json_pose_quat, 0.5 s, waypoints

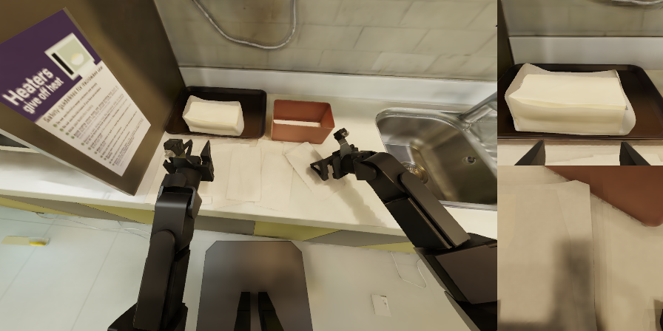R 510 -236 21, 58 32 -75, 48 -88 -1, 98. L 470 159 161, 99 -7 -9, -7 -100 0, 45. Base. Camera 216 26 493, 50 1 -87, 1 -100 0
{"right": {"position": [0.510, -0.236, 0.021], "rotation": [0.093, -0.907, -0.227, -0.342], "gripper": 0.098}, "left": {"position": [0.470, 0.159, 0.161], "rotation": [0.025, 0.736, -0.026, 0.676], "gripper": 0.045}, "base": [0.000, 0.000, 0.000]}

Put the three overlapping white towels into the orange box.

{"right": {"position": [0.505, -0.235, 0.011], "rotation": [0.093, -0.910, -0.228, -0.334], "gripper": 0.100}}
